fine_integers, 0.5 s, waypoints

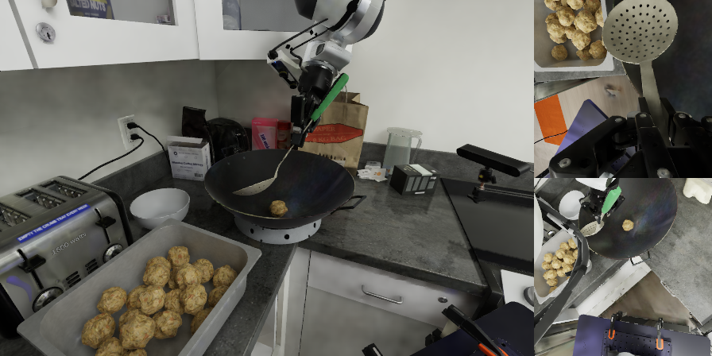R 534 43 294, -26 45 -85, 42 -75 -52, 17. Camera 47 362 492, 80 -39 -46, -44 -90 1
53351,4282,29446,-25234,-6620,1950,1671

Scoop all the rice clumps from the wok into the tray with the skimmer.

56829,-3885,26184,-28079,-9505,1852,0
